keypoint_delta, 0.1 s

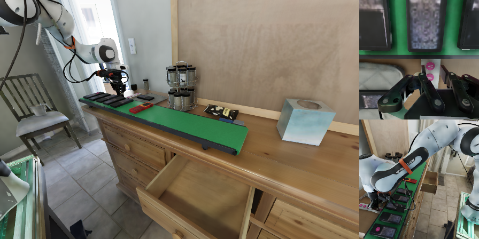R -425 299 949, -1 100 0, -84 0 54, 34. Camera 335, -2 47 88, 100 4 0

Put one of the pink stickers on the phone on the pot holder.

R500501501503500497496500503
